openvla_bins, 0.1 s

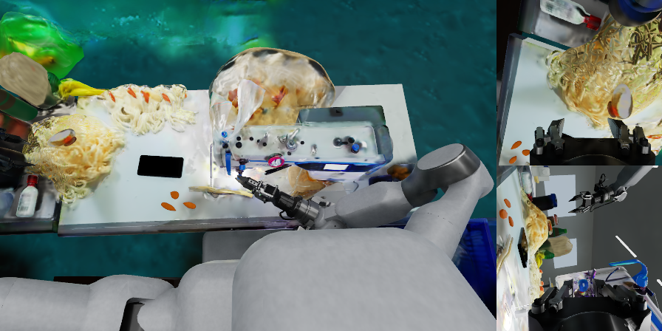R -25 39 845, -89 -46 -5, 20 -28 -94, 27. L -590 -31 775, 32 15 94, -37 -89 26, 64. Camera 945, 0 -28 -96

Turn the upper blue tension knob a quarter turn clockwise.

128 131 126 127 138 119 77 128 128 128 128 128 128 187
